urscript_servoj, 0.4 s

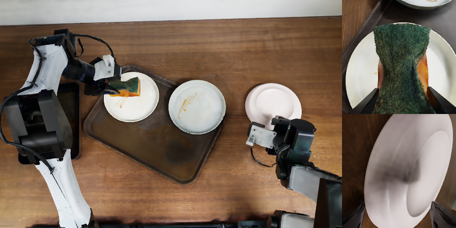R joints -11 82 14 28 0 -89, 308 -302 37, 74 -13 -65, 65 -11 76, 62. L joints 7 130 108 -72 41 99, 435 196 103, 1 -66 -75, -100 -1 -1, 44. Camera 14 15 890, 38 1 -93, -2 -100 -2
servoj([-0.1839, 1.4337, 0.2392, 0.4820, -0.0086, -1.5556]) # right
rq_move(92) # right
servoj([0.1269, 2.2747, 1.8805, -1.2504, 0.7209, 1.7356]) # left
rq_move(140) # left

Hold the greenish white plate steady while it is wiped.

servoj([-0.1565, 1.1127, 0.2627, 0.1053, -0.0016, -1.3815]) # right
rq_move(90) # right
rq_move(150) # left
